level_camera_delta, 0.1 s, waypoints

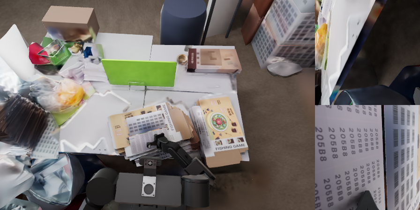R -6 1293 507, -42 62 67, -10 -76 64, 0. L -385 1358 224, -13 41 90, 40 85 -33, 98. Camera 1410, 1 86 51, 100 -1 0

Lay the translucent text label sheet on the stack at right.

R526509461498499497500 L500500498499500500501
